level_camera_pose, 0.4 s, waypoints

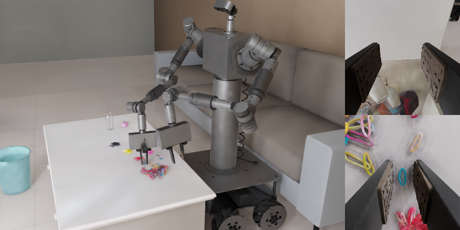R -152 883 1685, 4 99 -15, -98 1 -22, 19. L 26 738 1435, 16 99 -6, 90 -13 41, 40. Camera 897, 0 34 94, 100 0 0
R462721671504599485402501478019 L506684609516599494590487541040

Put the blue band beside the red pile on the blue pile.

R462721671504599486402501478001 L506684609516599494591487540040
